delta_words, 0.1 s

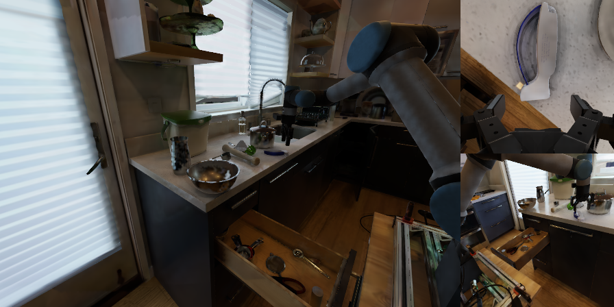R 318 292 1018, -2 100 2, -1 -2 100, 75. Camera 367, 0 34 94, 100 -1 0

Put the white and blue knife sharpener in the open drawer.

R right 2 down 5 near 4 tipnear 1 ccw 1 tipright 1 open 1
